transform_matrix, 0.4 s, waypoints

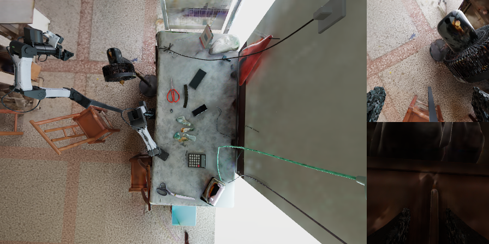R 247 -203 90, 24 -45 -86, 85 53 -4, 41. L 272 445 559, 48 0 -88, 2 -100 2, 94. Camera 265 -482 1540, 4 3 -100, 55 -83 0
right matrix: -0.475 0.846 0.242 0.247 0.718 0.531 -0.449 -0.203 -0.509 -0.039 -0.860 0.090; gripper: 0.041
left matrix: 0.878 0.020 0.478 0.272 0.025 -1.000 -0.004 0.445 0.478 0.016 -0.878 0.559; gripper: 0.094

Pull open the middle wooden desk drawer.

right matrix: -0.460 0.851 0.254 0.256 0.734 0.525 -0.430 -0.201 -0.499 -0.011 -0.866 0.087; gripper: 0.040
